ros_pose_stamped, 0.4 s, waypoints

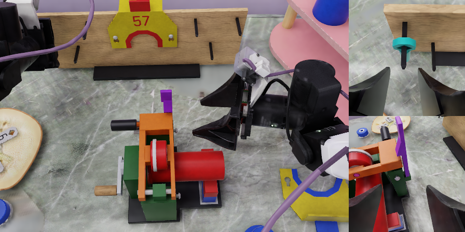R 326 -57 168, 20 97 -11, 97 -21 -8, 68. L 504 287 145, 86 4 -51, 4 -100 -1, 45. Camera 5 -10 706, 51 1 -86, 1 -100 -1
right_pose: {position: {x: 0.3257, y: -0.0571, z: 0.1678}, orientation: {x: -0.596, y: -0.448, z: -0.500, w: 0.441}}
right_gripper: {position: 0.0682}
left_pose: {position: {x: 0.5039, y: 0.2874, z: 0.1451}, orientation: {x: -0.870, y: -0.014, z: -0.493, w: 0.012}}
left_gripper: {position: 0.0447}

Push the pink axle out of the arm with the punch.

right_pose: {position: {x: 0.2750, y: -0.0488, z: 0.1693}, orientation: {x: -0.555, y: -0.508, z: -0.461, w: 0.470}}
right_gripper: {position: 0.0692}
left_gripper: {position: 0.0445}
